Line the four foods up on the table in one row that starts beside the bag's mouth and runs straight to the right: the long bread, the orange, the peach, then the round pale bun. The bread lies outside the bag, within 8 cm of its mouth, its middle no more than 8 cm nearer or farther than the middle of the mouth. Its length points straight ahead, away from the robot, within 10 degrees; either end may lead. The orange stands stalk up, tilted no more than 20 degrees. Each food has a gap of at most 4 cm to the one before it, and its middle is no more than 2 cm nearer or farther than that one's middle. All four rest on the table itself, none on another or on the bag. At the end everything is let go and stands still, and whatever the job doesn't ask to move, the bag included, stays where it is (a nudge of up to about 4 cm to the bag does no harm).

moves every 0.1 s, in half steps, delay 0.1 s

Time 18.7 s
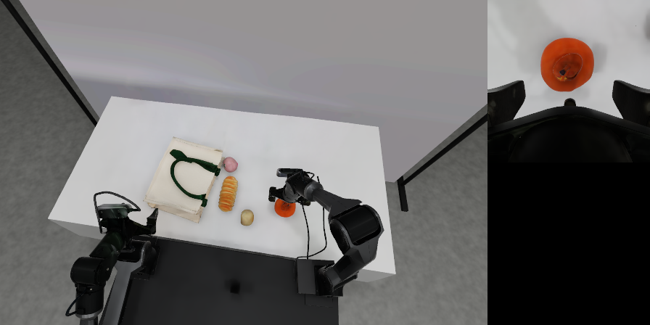C561 R543743350503599514401501512099 L421699324514553584401501516099

R504574501
R504582501
R502564502
R503554504
R503546504
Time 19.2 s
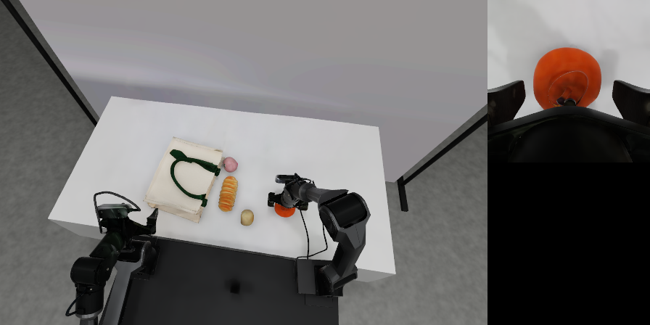C561 R543757350502599513401501512099 L421699324514553584401501516099

R502538502
R502522500500500500460
R502508500500500500460
R502502500500500498472
R502500500500500498481
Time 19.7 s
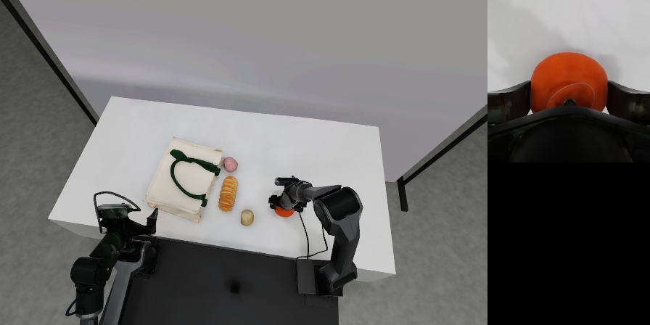C561 R544763350502599514401501512076 L421699324514553584401501516099

R502500498500500500481
R500500498500500500481
R500496498
R500490498
R500468500
R500444498
R500450500
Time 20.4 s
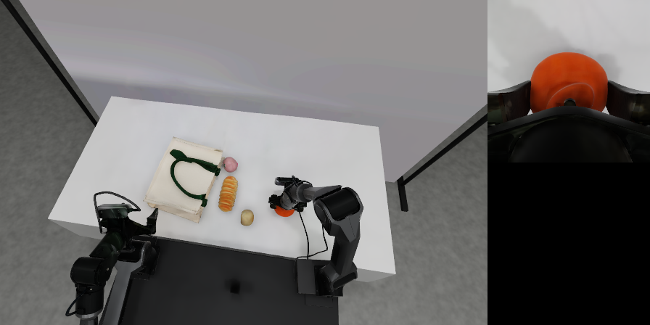C561 R544761350502599514401501512076 L421699324514553584401501516099

R498466502
R497480505
R495484509
R495484509
R495486509
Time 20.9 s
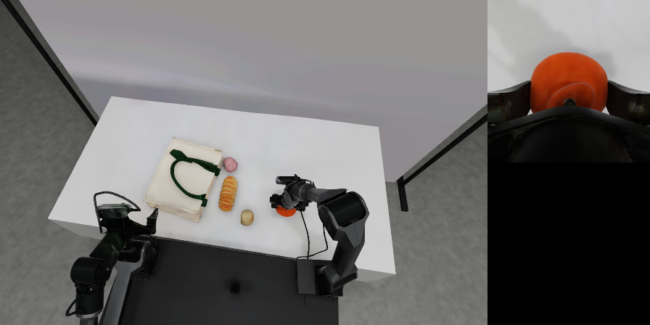C561 R544757349503599513401502512076 L421699324514553584401501516099

R495488507
R499492504
R500496502
hold
hold
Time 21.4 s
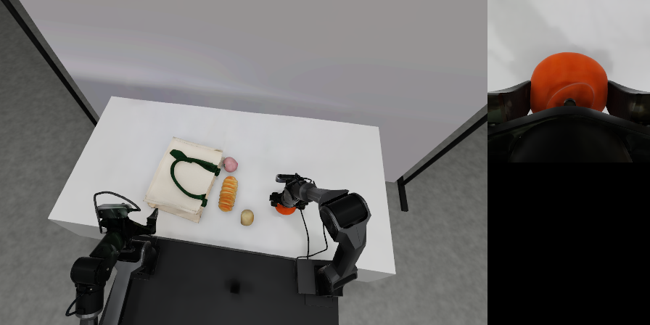C561 R544756350502599514401501512076 L421699324514553584401501516099

hold
R477498508500490500490
R454494517500478500490
R431496523500468500490
R419504523498462498490
R433510514495470497490
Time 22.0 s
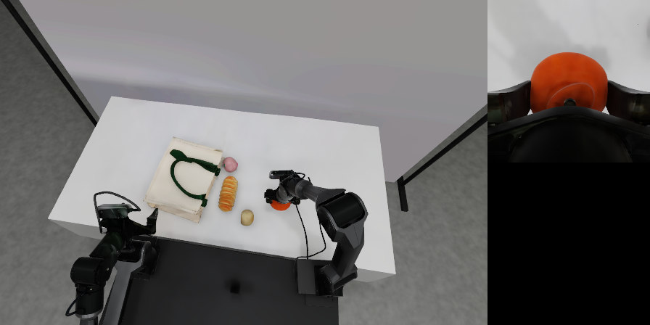C561 R537753354500599516400500501076 L421699324514553584401501516099

R433512512495468497490
R429510515495466497490
R437510514495470497490
R433514514496468499490
R435516512496470499490
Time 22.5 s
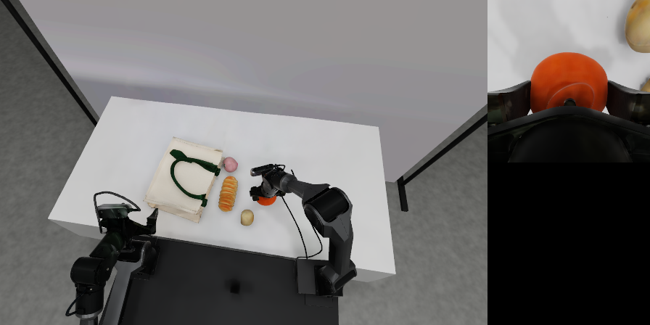C561 R523753359497599515402500479076 L421699324514553584401501516099

R439518511498470498490
R460516504497480496490
R470524501497482496490
R474530500495484497490
R474532502498484498490
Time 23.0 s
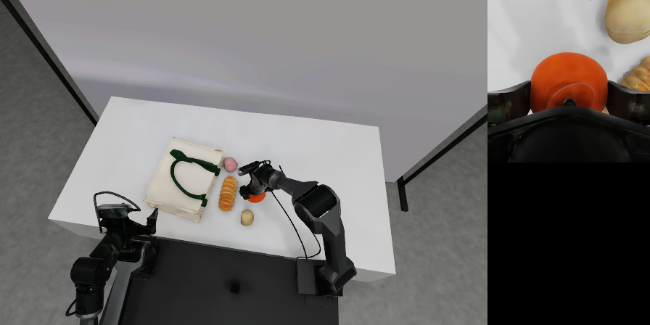C561 R513755362495599514407500464076 L421699324514553584401501516099

R476528500498486498490
R480524499498488498490
R484524500498490498490
R490528498498492498490
R493530495498492498490
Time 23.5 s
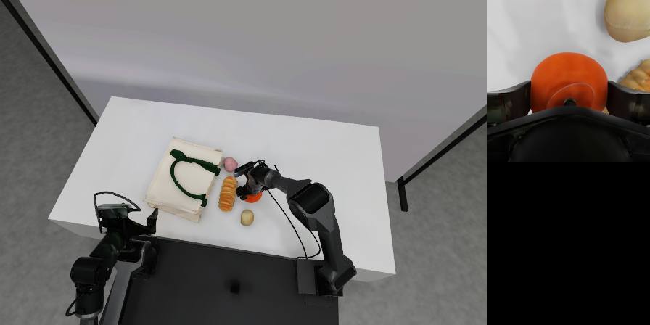C561 R510758363495599512410501457077 L421699324514553584401501516099

R493530495500492500490
R493522497
R493518497
R495516495
R497516492
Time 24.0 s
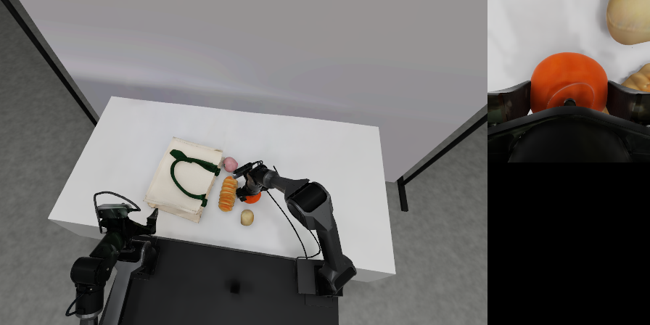C561 R509760363494599512411500454077 L421699324514553584401501516099

R499516492
R499516492
R499514492
R499510494
R500504498
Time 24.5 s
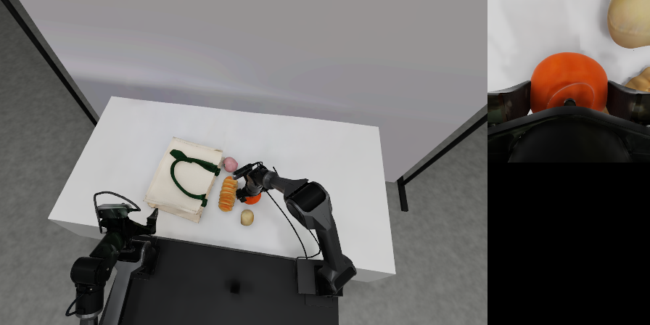C561 R509762363494599512411500454077 L421699324514553584401501516099

hold
hold
hold
hold
R500500500500500498522
R500500500500500498522
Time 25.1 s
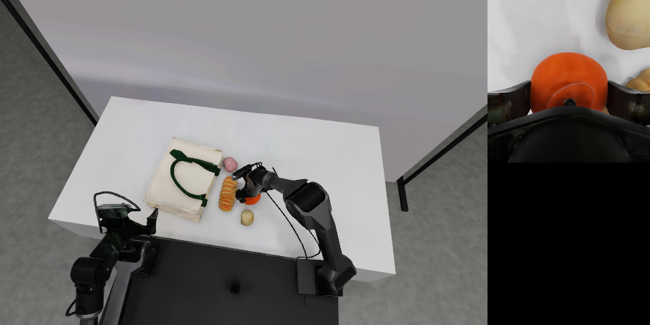C561 R509762362494599512412500453079 L421699324514553584401501516099

R500500500500502500517
hold
hold
hold
hold
R498476502502494502500
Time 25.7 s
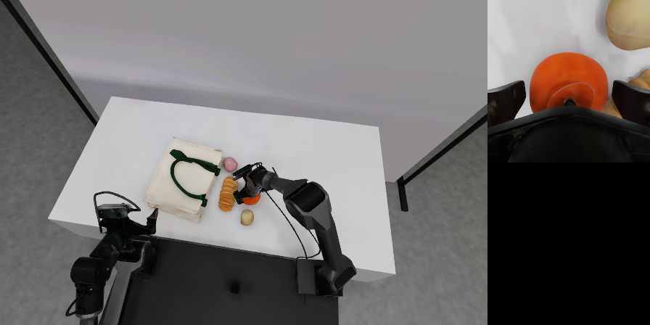C561 R509763362494599512412500453098 L421699324514553584401501516099

R497450505504488501500
R484430527509476505500
R469416549513466508500
R458428569514464510484
R455442578514464512484
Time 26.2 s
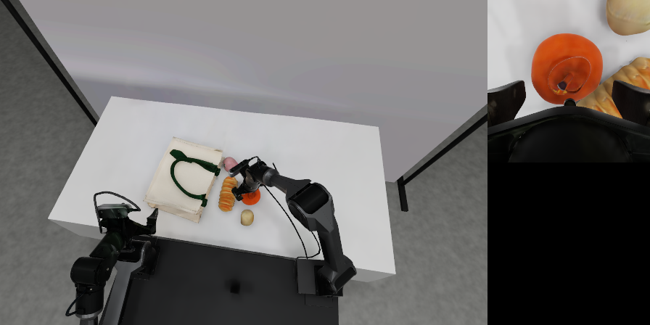C561 R505754367490598515418501443095 L421699324514553584401501516099

R464460568512470510491
R465482564507470509500
R464490566507470509500
R465492562507472507500
R467492562507474509500
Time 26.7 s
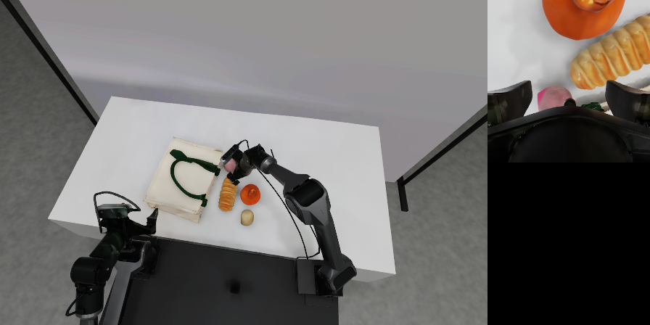C561 R496749381479596519432500426083 L421699324514553584401501516099

R468492557505474509500
R472492553505476507500
R478492544505480507500
R483492535503484506500
R488492530503486506500
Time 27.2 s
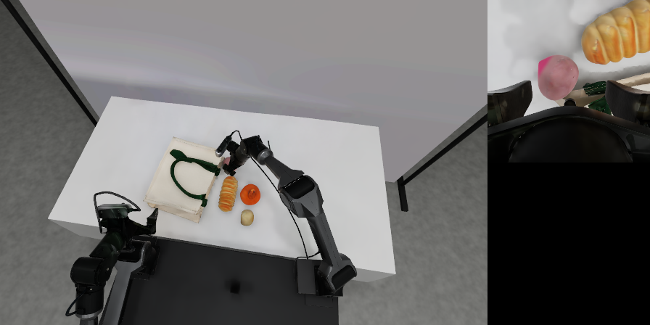C561 R489749391470594519445499417083 L421699324514553584401501516099

R492492526501490504500
R493492521501490504500
R495492519501492504500
R495492519503492504500
R495492519503492504500
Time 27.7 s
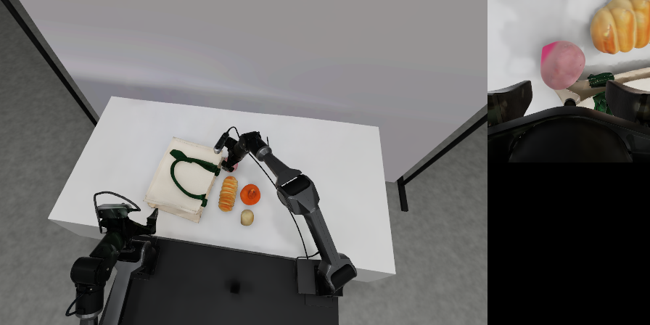C561 R487749395467593517450499413083 L421699324514553584401501516099

R497492517503494504500
R500492512
R503492508
R505492505
R505492505
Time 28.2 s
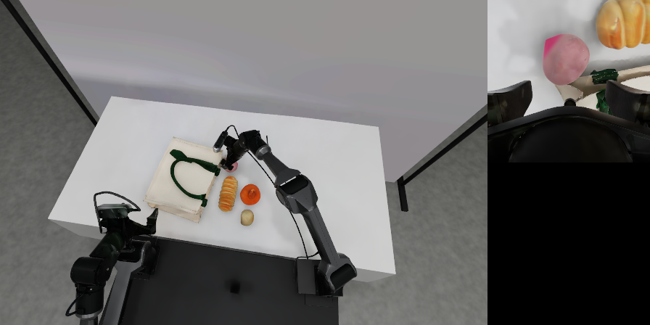C561 R485749397465592517453499412083 L421699324514553584401501516099

R505492505
R505492505
R503494504
R500496502
hold
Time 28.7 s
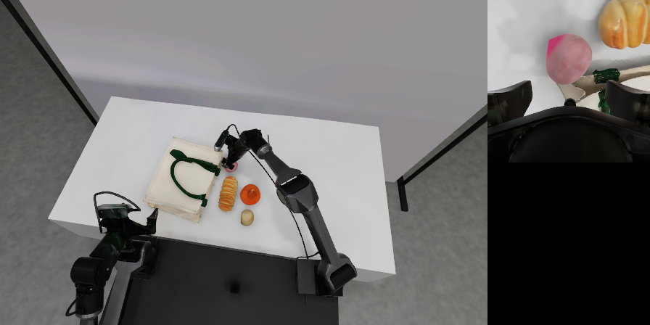C561 R486748398465592517453499412083 L421699324514553584401501516099

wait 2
R498520502
R498542502
R499564504
R499578504
R500562502
R500556500
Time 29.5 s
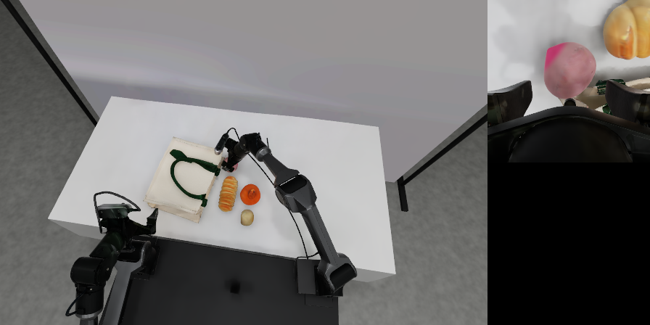C561 R486756398464592517453498411083 L421699324514553584401501516099

R500548502
R498536502
R500526500500500500495
R500516498500500500495
R500510500500500500490
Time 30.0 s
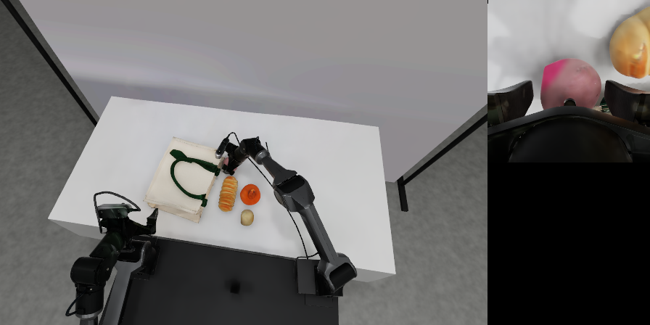C561 R486763398464592517454498411080 L421699324514553584401501516099

R500508500500500500490
R500508500500502500490
R500506500502502500490
R500504500502502500490
R500502500500500500490
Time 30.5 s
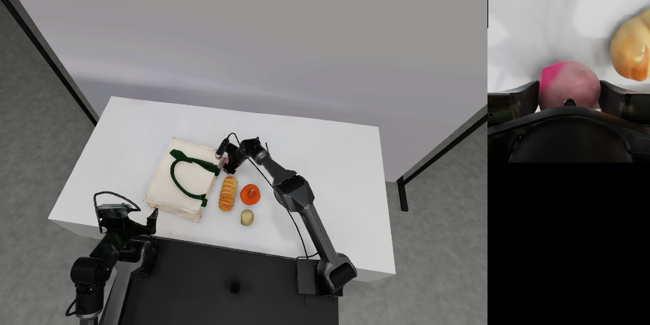C561 R486764398464592517453498412062 L421699324514553584401501516099

R498498498500500500490
R498498498500500500490
R498498498500500500490
R498498498500500500490
R500498498500500500495
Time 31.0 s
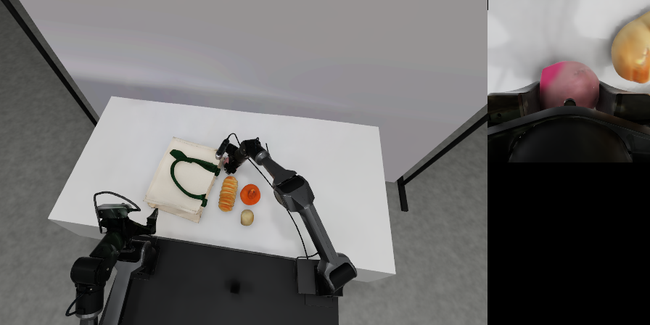C561 R486764398464592517453498412054 L421699324514553584401501516099

R500498498500500500495
R500494498500500500495
R500488500500500500505
R500466498
R500444498
R500448498
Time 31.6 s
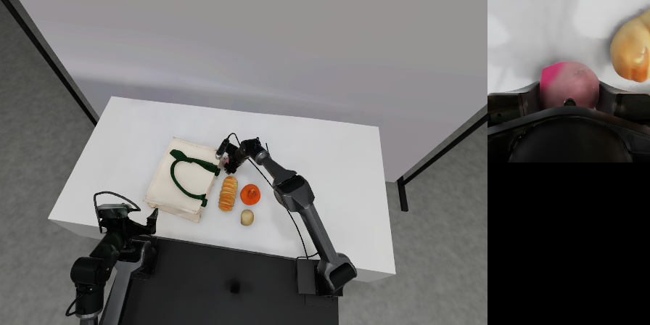C561 R486763398464592517453498412054 L421699324514553584401501516099

R500464500
R501478504
R501486504
R501486504
R501488504
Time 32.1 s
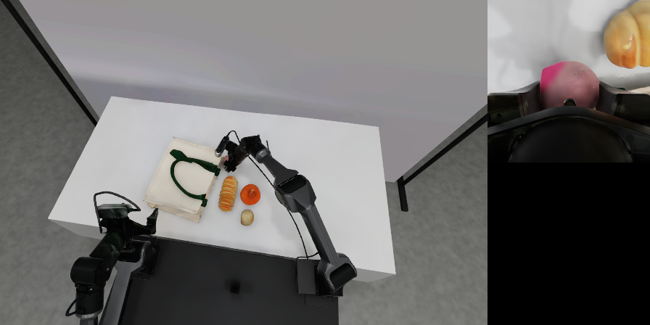C561 R486758398464592516453497412054 L421699324514553584401501516099

R500490502
R500492502
R500494502
R500496502
hold
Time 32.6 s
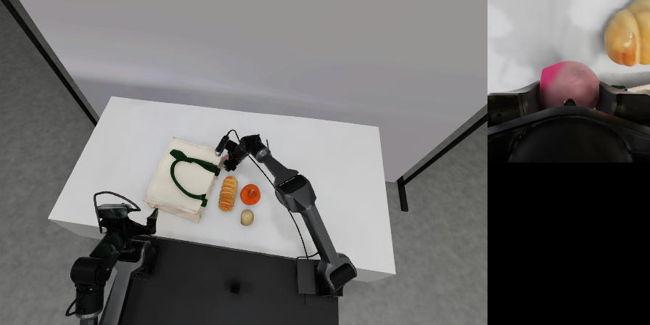C561 R486757398464592517453498412054 L421699324514553584401501516099

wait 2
R510476500
R520454501
R549450501
R577464498
R585484497
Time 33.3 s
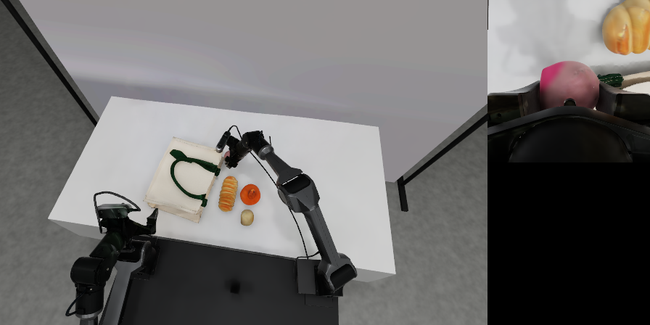C561 R489749398464592518453499412054 L421699324514553584401501516099

R586498493
R583502489
R585504485
R561504491
R558506481
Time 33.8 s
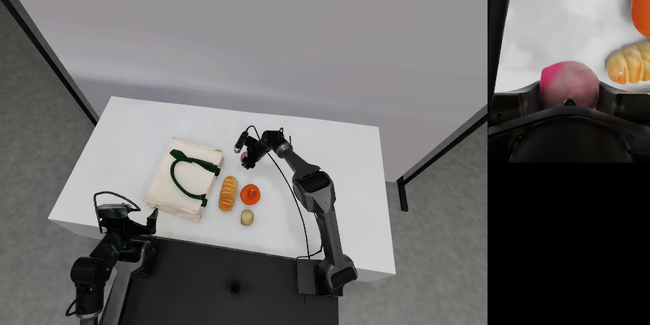C561 R507747395465592516454498411054 L421699324514553584401501516099

R562508468
R571510459
R554508471
R549508464
R547508450
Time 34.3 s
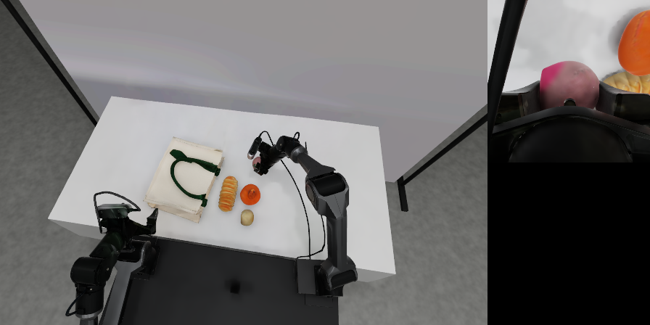C561 R518747389464592516454497411054 L421699324514553584401501516099

R551510435
R539510453
R533512448
R529516439
R531518422
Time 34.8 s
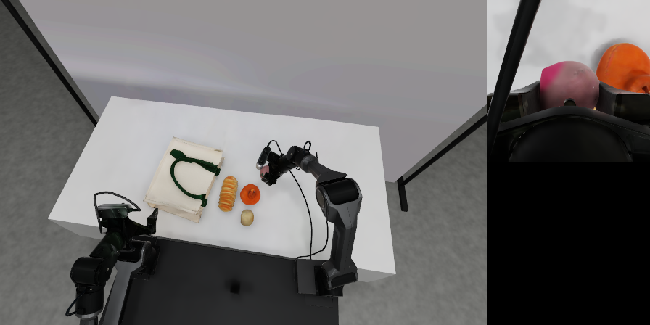C561 R526747377463592516454498411054 L421699324514553584401501516099

R524516444
R518528445
R516538445
R515544439
R511534454
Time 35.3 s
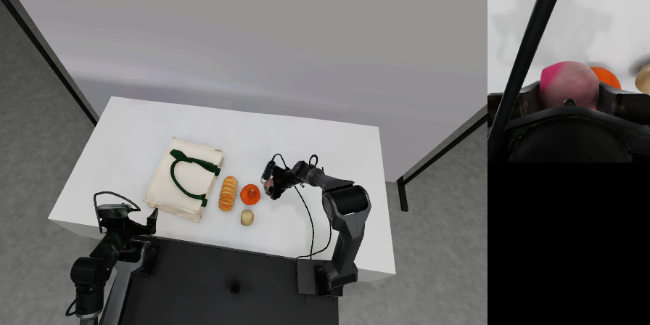C561 R529751364462591517454497411054 L421699324514553584401501516099

R506536473
R504540485
R504546489
R506550485
R505548483495500497500
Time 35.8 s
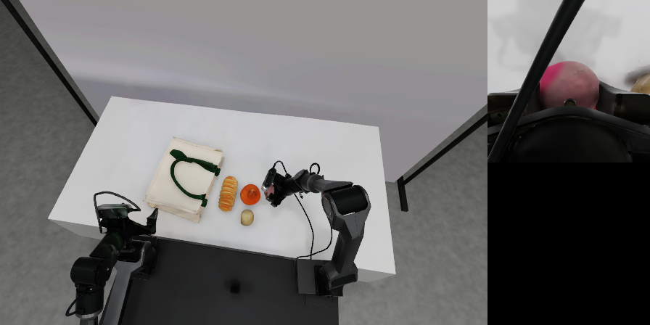C561 R530755361461590520453500412054 L421699324514553584401501516099

R506538485495500497500
R506534485493500497500
R508536485493500497500
R508538485493502497500
R506540485495502497500
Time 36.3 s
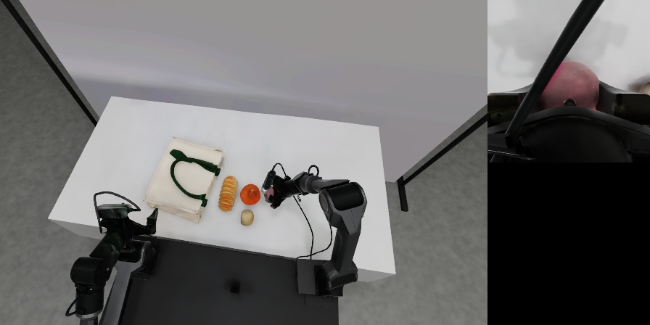C561 R530759361462590520454500411054 L421699324514553584401501516099

R508536485495502497500
R508530485493500497500
R507526483493500497500
R507522483493500497500
R505522483493500497500
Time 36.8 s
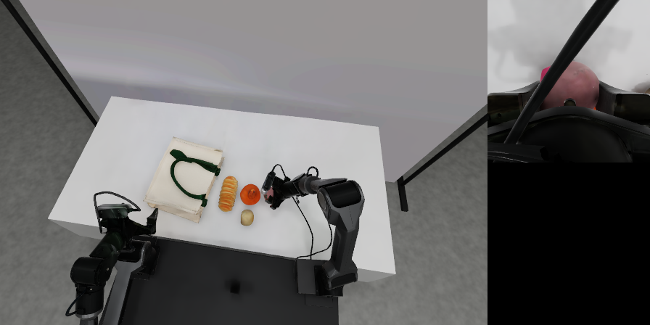C561 R530761361462590521453500411054 L421699324514553584401501516099

R505522483493500497500
R506518485
R505510491
R503504495
hold
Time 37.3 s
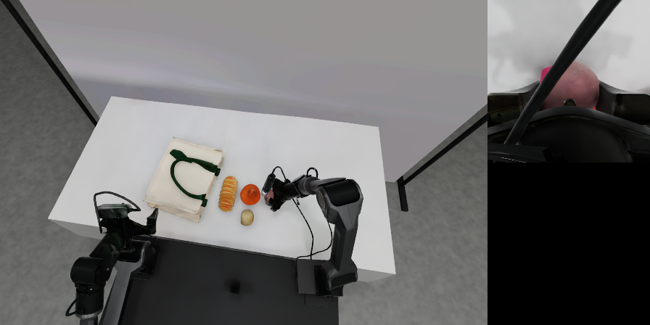C561 R530763360463591518454499411054 L421699324514553584401501516099

hold
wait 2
R500500500500502500529
R500500500500500500529
R500500502500500500518
hold
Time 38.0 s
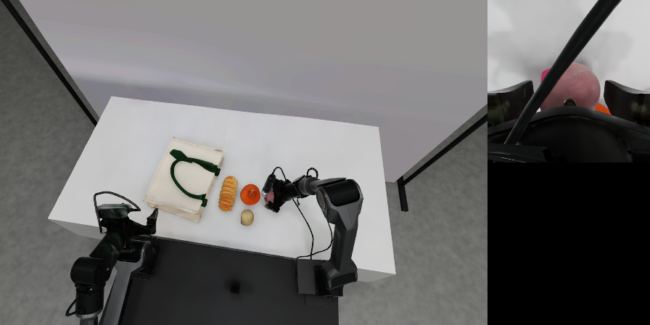C561 R531764359463591518453499412080 L421699324514553584401501516099

hold
hold
hold
R498476500500500500518
R498450500500500500518
R494428499500510498510
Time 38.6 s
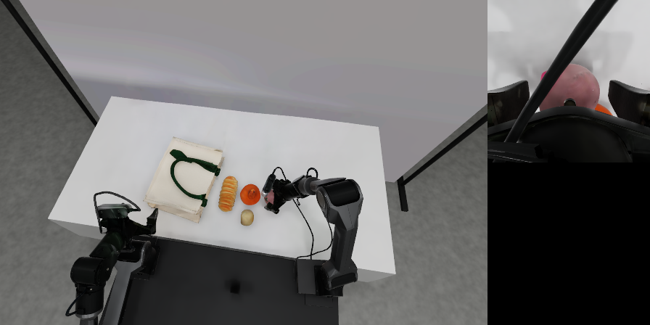C561 R531763359464592518453498412094 L421699324514553584401501516099

R488412498499520496500
R472420488497532492500
R462432478495538491500
R452450467493542491500
R448462466491544491500
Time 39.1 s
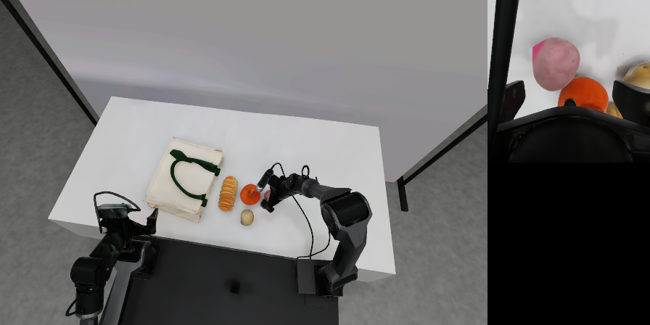C561 R527750356473594520439499421099 L421699324514553584401501516099

R444472464491544491500
R444476464493546491500
R444480462493546491500
R444482464493546493500
R462484478495532497500
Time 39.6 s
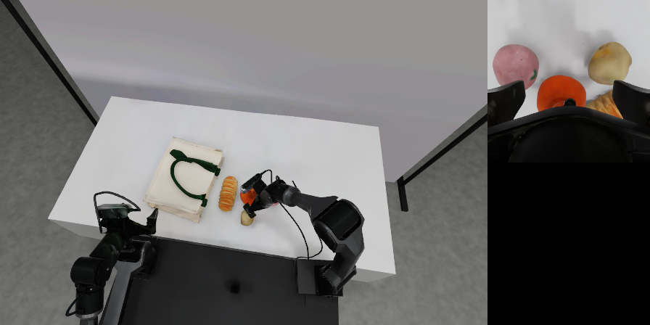C561 R515747346487597518418500443099 L421699324514553584401501516099

R468492479495528497500
R473500480493526495500
R471502480493526495500
R475500484495520497500
R482504491495516497500
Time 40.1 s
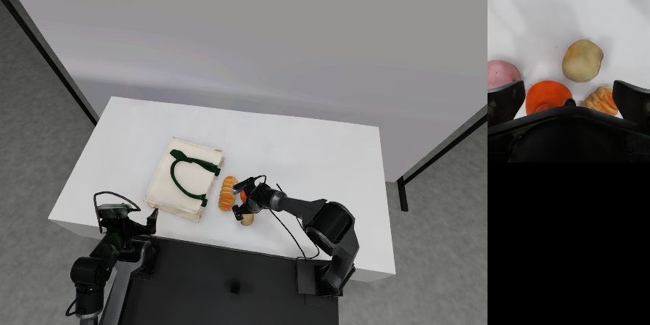C561 R508747341493598516409500459099 L421699324514553584401501516099

R489508494496514499500
R490510498498512498500
R491512497498512498500
R490510498498510498500
R490510498498510498500
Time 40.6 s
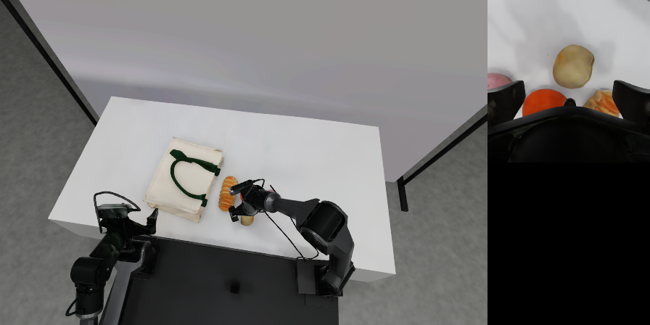C561 R506749339496599514405501468099 L421699324514553584401501516099

R490508498498508498500
R494502501500506500500
R496498503
R496496503
R498496502
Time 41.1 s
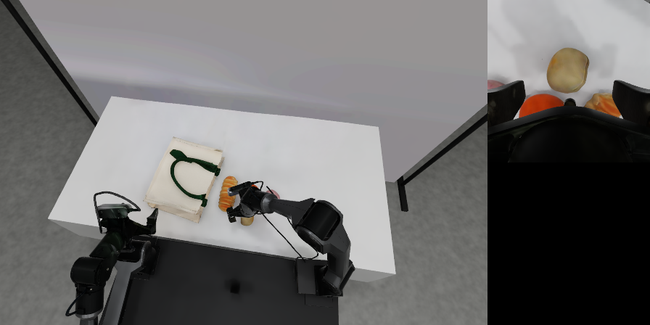C561 R504751339497599513404500472099 L421699324514553584401501516099

R498496502
R499496504
R498496502
hold
hold
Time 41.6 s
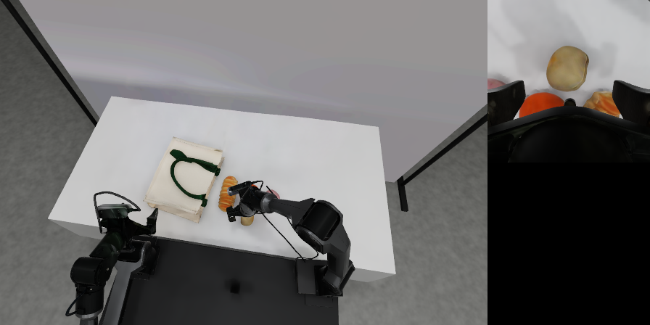C561 R504751339497599514404501472099 L421699324514553584401501516099

hold
R502518502
R504540501
R504562501
R504574499
R504556497
R502548498500500500481
R502544498500500500481
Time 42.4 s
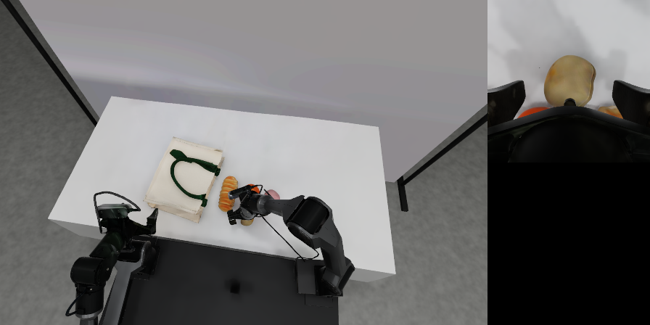C561 R505761339498599513404501472095 L421699324514553584401501516099

R502536498500500500490
R504522497500500500460
R504512497500500502460
R503508495500500502462
R503508495500500500480
